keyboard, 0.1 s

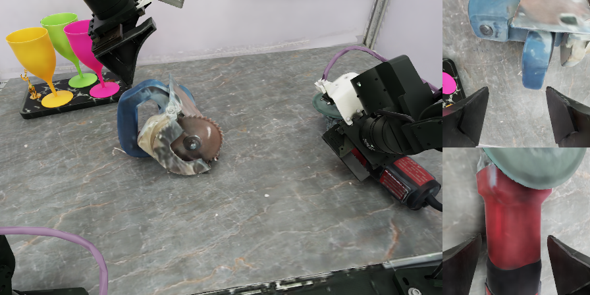R 268 400 413, 9 67 74, 80 -49 35, 80. L -171 246 489, 35 92 16, 22 8 -97, 72. Camera 441, -2 68 73, 100 4 0

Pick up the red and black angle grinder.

L> r3 x1
